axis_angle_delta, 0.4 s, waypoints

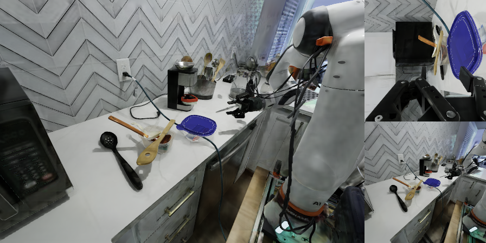R 361 -211 142, 65 76 -9, -6 -7 -100, 55. Camera 153 501 488, 48 -70 -53, -81 -59 5

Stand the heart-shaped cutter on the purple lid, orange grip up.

position: 5.1 -1.6 0.2; rotation: -0.84 -0.49 0.23 24.7; gripper: 3.4
